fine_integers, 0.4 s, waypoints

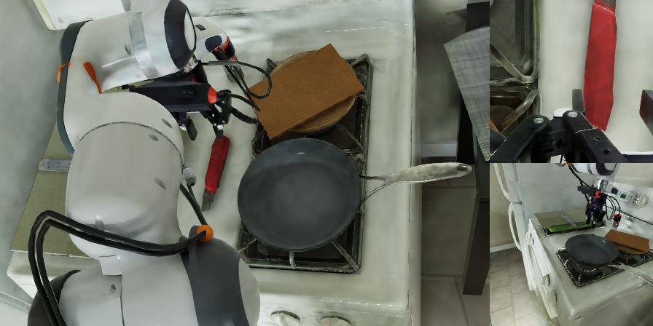R 674 55 86, -22 5 -97, 19 98 1, 48. Camera 109 -230 901, 50 22 -84, -5 -96 -28
67381,5501,8588,-2767,-29053,-412,4814

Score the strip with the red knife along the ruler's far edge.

66783,5777,1658,-2975,-28865,-372,4812
